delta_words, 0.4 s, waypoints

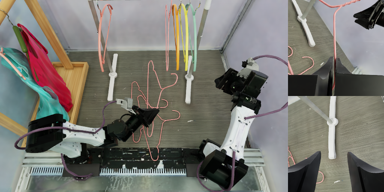R 356 683 461, -2 47 88, 93 34 -16, 49. L 42 713 333, 67 -10 73, 49 -69 -54, 4. Camera 941, -1 87 49, 100 1 0

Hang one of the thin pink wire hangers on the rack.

R right 0 tipaway 0 open 1 L right 7 up 164 away 107 tipaway 1 cw 3 tipright 28 close 4
